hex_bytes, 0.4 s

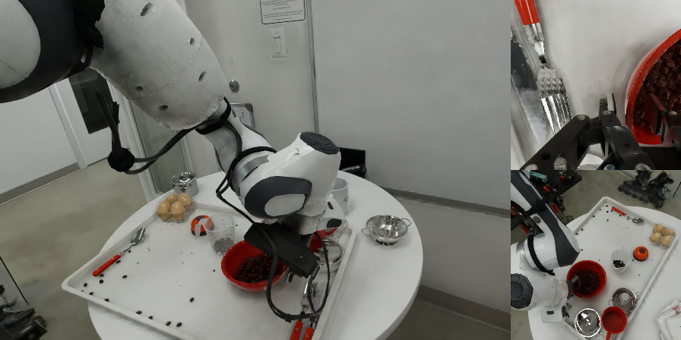R -16 525 566, -27 95 17, -79 -32 52, 30. Camera 576, -6 43 90, 99 14 0

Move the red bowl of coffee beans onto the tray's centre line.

7F87FB8078037FD7F7FFF
